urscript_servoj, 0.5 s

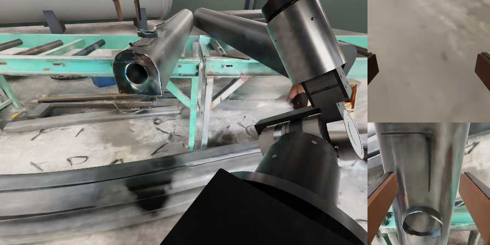R joints 48 83 -18 -26 113 126 -105, 581 -395 962, 8 -13 -99, 84 54 0, 46. L joints -81 -88 104 -100 16 46 -20, 634 469 173, 74 2 -67, 1 -100 -1, 74. Torso joints 135. Base. Head -52 37. Camera 109 -46 1017, 50 -63 -60, -78 -62 1
servoj([0.8358, 1.4536, -0.3061, -0.4597, 1.9653, 2.1923, -1.8410]) # right
rq_move(96) # right
servoj([-1.4158, -1.5387, 1.8114, -1.7536, 0.2807, 0.8006, -0.3565]) # left
rq_move(0) # left
set_torso([0.135])
set_base([0.000, 0.000, 0.0000])
set_head([-0.9031, 0.6443])

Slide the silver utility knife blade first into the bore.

servoj([0.8387, 1.4603, -0.3170, -0.4411, 1.9626, 2.1965, -1.8512]) # right
rq_move(95) # right
set_base([0.000, 0.000, -0.0003])
set_head([-0.9023, 0.6426])
